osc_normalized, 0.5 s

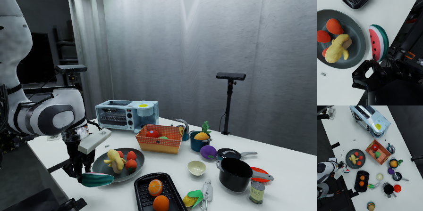R 288 154 85, 0 -1 -100, -91 -41 0, 38. Camera 110 -418 499, 71 65 -27, 66 -75 -5

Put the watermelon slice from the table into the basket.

[0.092, -0.008, 0.132, 0.003, -0.003, -0.004, 0.99]
